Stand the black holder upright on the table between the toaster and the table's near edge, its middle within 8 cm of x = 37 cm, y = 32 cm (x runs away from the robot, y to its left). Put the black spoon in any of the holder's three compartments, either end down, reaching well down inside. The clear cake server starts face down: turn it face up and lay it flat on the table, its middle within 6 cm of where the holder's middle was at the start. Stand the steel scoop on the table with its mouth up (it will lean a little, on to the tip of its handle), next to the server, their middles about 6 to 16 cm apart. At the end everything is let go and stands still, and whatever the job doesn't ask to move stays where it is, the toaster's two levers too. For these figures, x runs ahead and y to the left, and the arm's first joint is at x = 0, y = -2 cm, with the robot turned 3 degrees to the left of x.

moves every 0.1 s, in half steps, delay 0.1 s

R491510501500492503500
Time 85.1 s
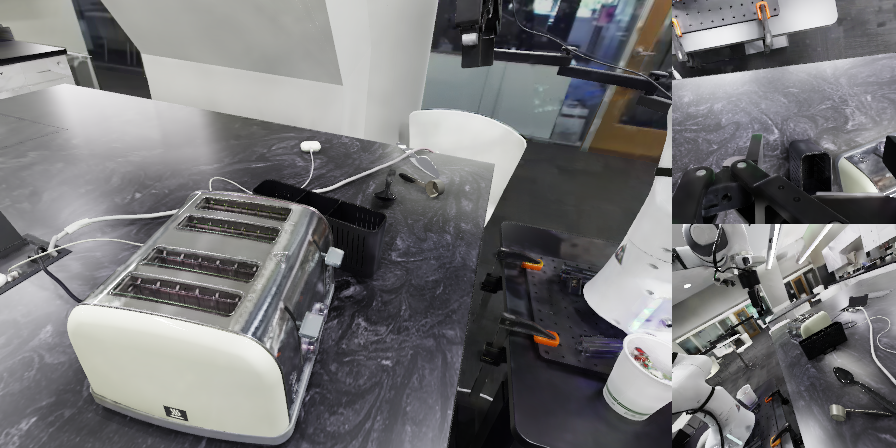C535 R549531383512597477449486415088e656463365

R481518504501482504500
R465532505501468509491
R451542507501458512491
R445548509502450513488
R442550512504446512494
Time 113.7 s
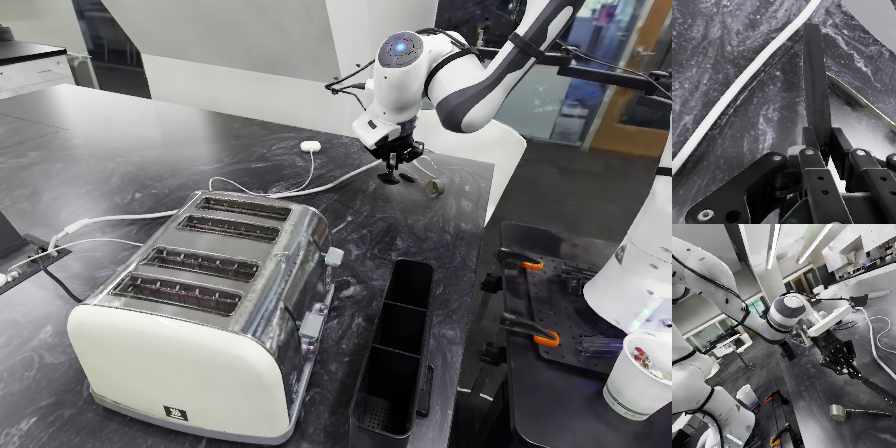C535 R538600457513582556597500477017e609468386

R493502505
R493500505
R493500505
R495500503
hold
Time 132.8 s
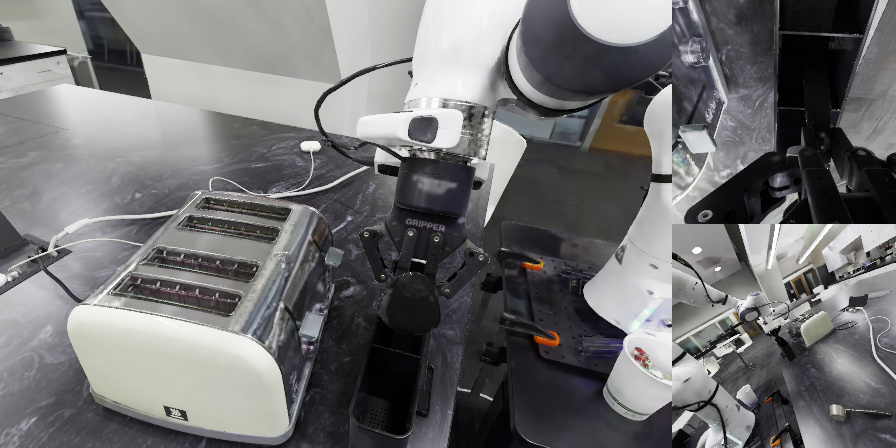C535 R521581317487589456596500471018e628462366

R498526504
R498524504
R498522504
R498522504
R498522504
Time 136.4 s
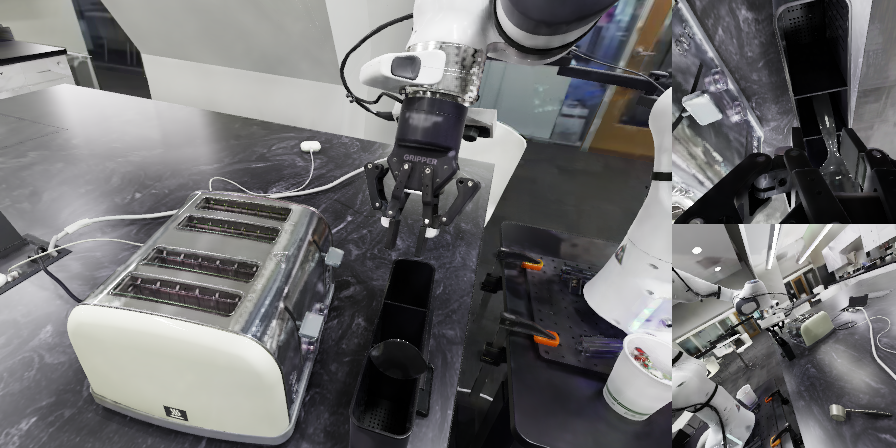C535 R523573339487590459585489448034e639461369

R553496592508538477500
R552498581508534480500
R554498587507536478500
R555500588507538478500
R552500581508534480500
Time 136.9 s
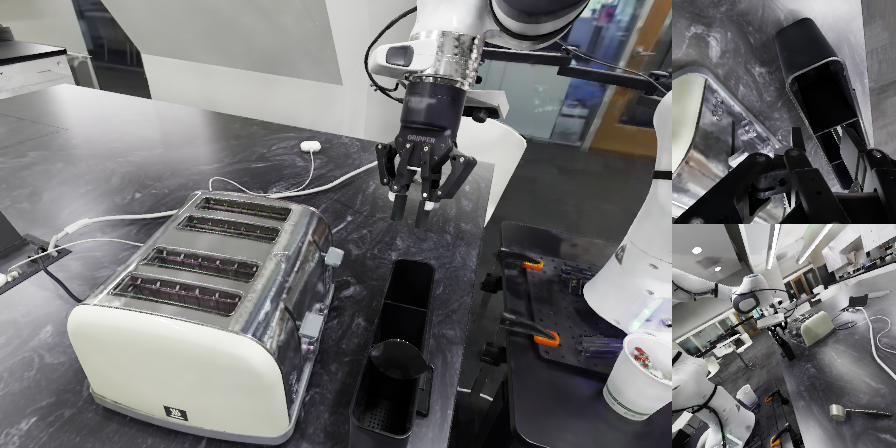C535 R527572354488592463571482432034e643461370

R553502585508536480500
R555504588508538480500
R553504578508534480500
R553506582508536480500
R554506587508540480500
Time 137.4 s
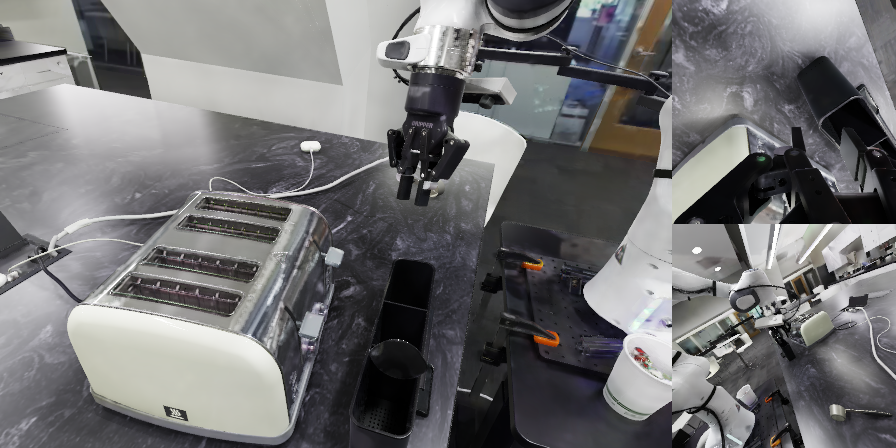C535 R531573369489594468553478418034e645461369

R552506576508536480500
R552506581508538480500
R553506585508540480500
R550506575507534483500
R551508579507536483500
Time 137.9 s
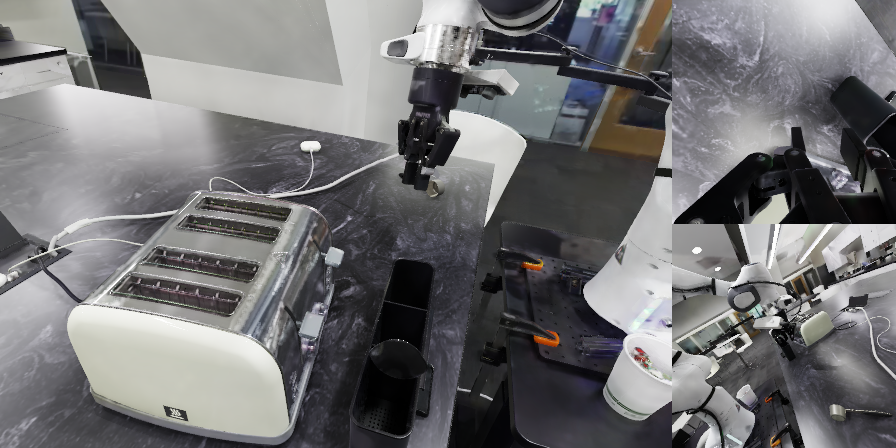C535 R534574384490596473531477408034e645461369

R552510583508540480500
R549510573506536481500
R550514577506538481500
R548516581508540480500
R545516574507536483500
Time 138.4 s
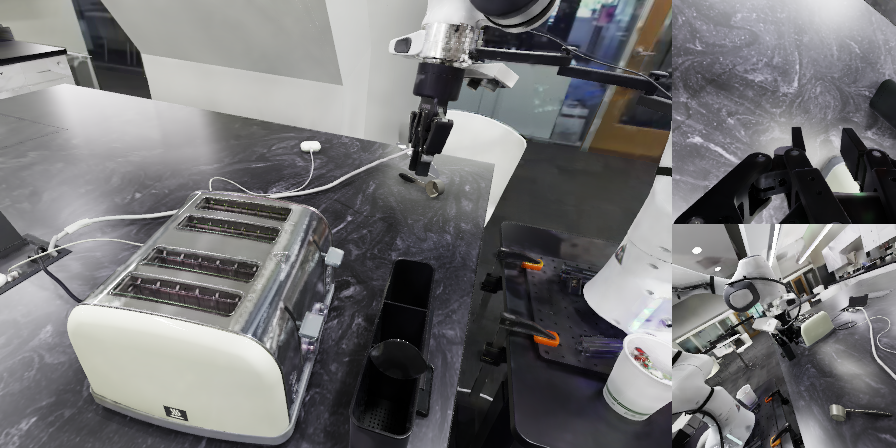C535 R539576399490597477509478403034e645461369

R543518578507538483500
R540520584507540483500
R534518576508536484500
R530518584508538484500
R529520590510542483500
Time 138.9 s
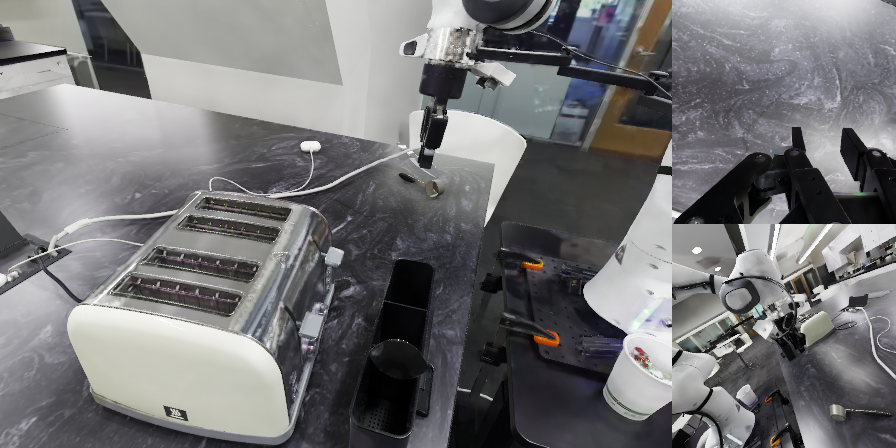C535 R545578412492598481486480403034e643461370

R526518582510538486500
R527522586510540486500
R528524591510542486500
R525520580508538487500
R526524585508538487500
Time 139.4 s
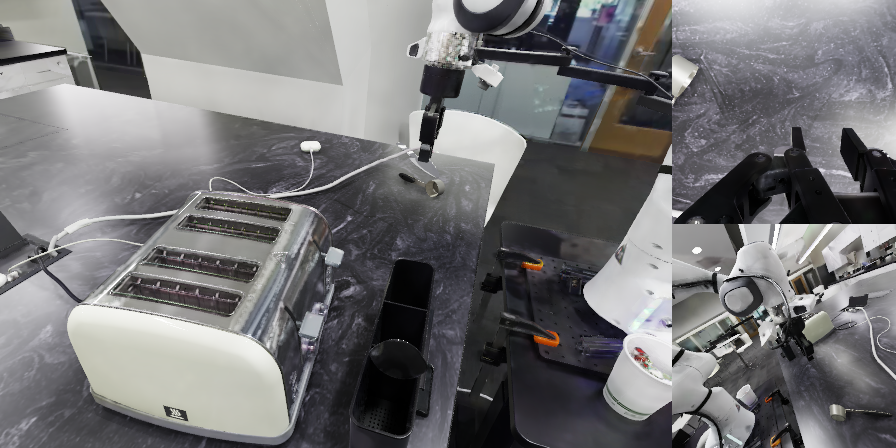C535 R548582427494599486462485409034e639461373

R528526588510542486500
R527524579509538489500
R526528582509540489500
R527530586509542489500
R526526578509536489500
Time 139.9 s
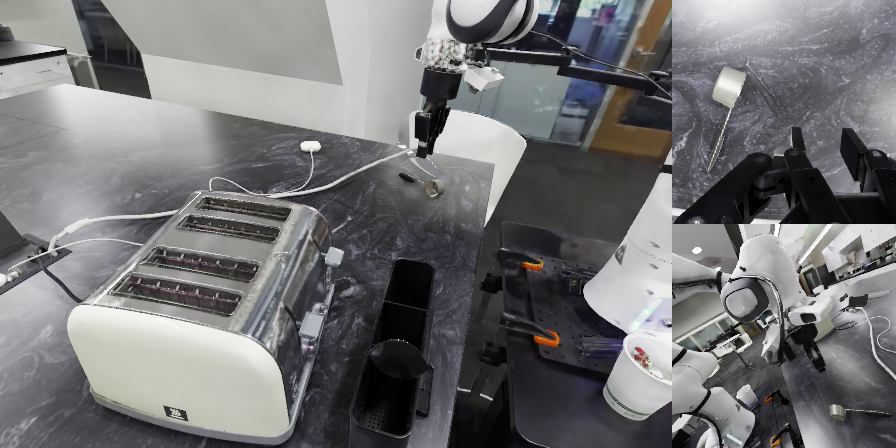C535 R552586441495599491442489419034e634462377

R527534579509538489500
R524536576509538489500
R524538571507538490500
R519528551506526491500
R514530537506520491500
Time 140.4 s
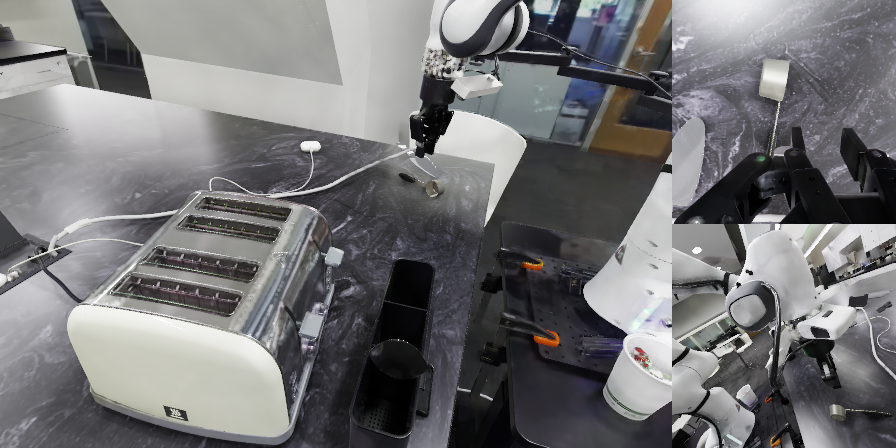C535 R555592453496600496425494434034e628463383

R511530526505516494500
R511532522505516494500
R513530518505514494500
R514528517504512492500
R513524515503512493500
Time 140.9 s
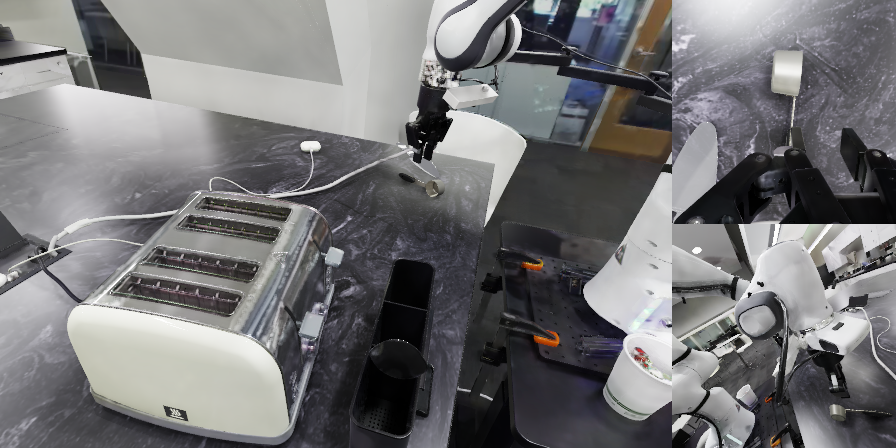C535 R555597457497600497420496440034e624464387

R513520515504510495500
R513518515504510495500
R512518514504510495500
R513514511504508495500
R511508509504506495500
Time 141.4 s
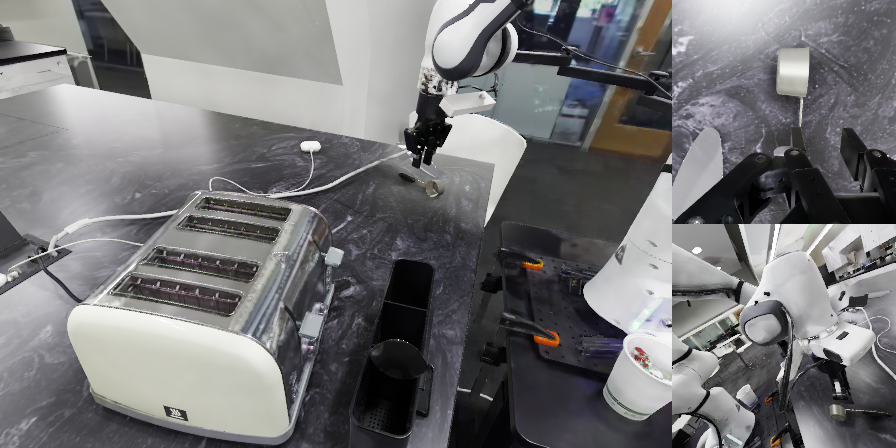C535 R556601459497600498418497443034e622465389

R512504506504504495500
R512502506502504496500
R512500506502504496500
R512500506501504494500
R511500505502504496500
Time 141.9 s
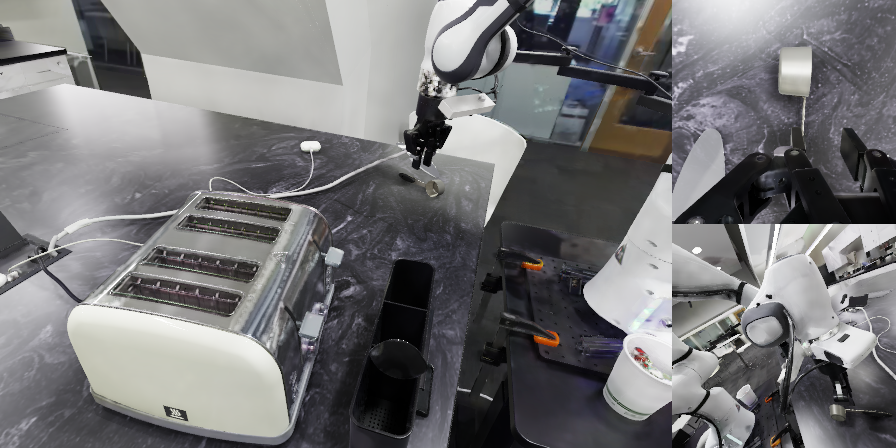C535 R556602459498600499417498444034e621465389

R506500501
R503500498
hold
R502500496
R502500496
